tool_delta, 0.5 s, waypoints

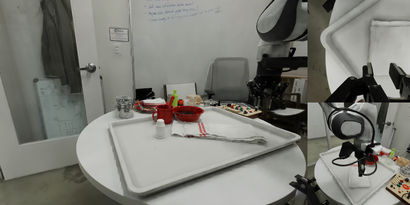R 418 160 555, 0 100 0, -98 0 22, 29. Camera 297, 0 25 97, 100 1 0

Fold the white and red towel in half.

R501501617500500501501
